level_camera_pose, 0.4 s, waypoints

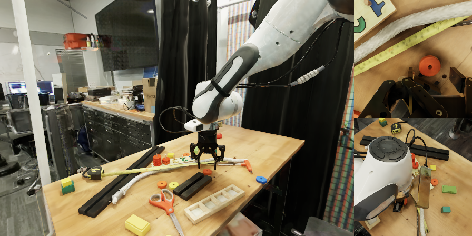R 109 374 666, 0 100 0, 96 0 -27, 57. Camera 406, -1 24 97, 100 4 0
R527594416500600500596500473057

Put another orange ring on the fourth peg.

R527599418500600500596500473056
